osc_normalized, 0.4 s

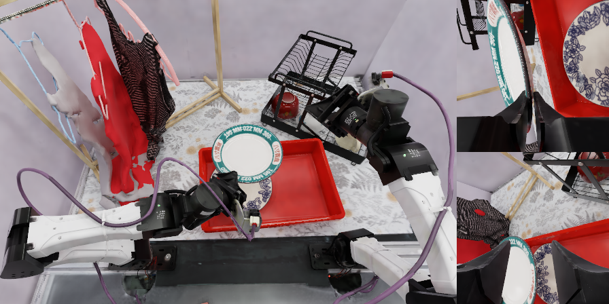R 305 -195 327, 88 32 -34, -1 -72 -70, 50. L 170 18 225, 59 -69 -43, -43 19 -88, 6. Camera -128 22 850, 52 2 -86, 0 -100 -3

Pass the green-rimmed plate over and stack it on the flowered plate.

[0.111, -0.236, -0.108, -0.185, -0.076, -0.033, -0.31, -0.050, 0.009, -0.178, 0.073, 0.126, -0.023, 1.00]
